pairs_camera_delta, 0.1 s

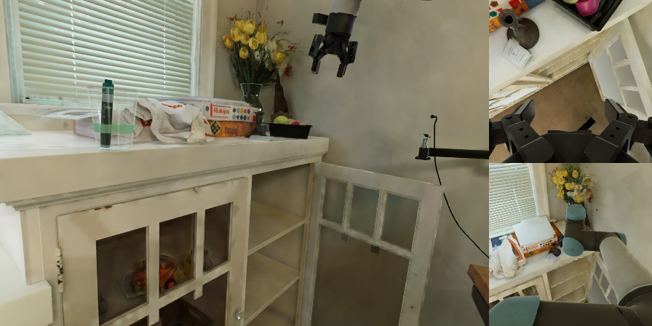R 250 -269 821, -15 91 39, 93 -1 37, 85. Camera 466, 6 -98 -17

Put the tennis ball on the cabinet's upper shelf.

position x=-5 y=+9 z=+111 rotation rx=+3.1 ry=+0.9 rz=+1.3
